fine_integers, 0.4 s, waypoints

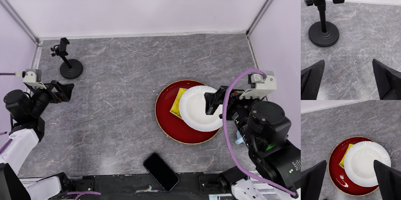R 246 -239 310, 93 11 -34, 2 -97 -24, 86. L 389 330 150, 94 -24 -26, -19 -96 21, 86. Camera 11 -26 848, 39 0 -92, -3 -100 -1
24644,-23932,31045,-24088,1728,-16597,8557,38880,32997,15006,22858,-406,17100,8560

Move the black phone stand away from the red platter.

24646,-23931,31052,-24085,1729,-16599,8557,43626,36728,12813,22949,-1504,19634,8560
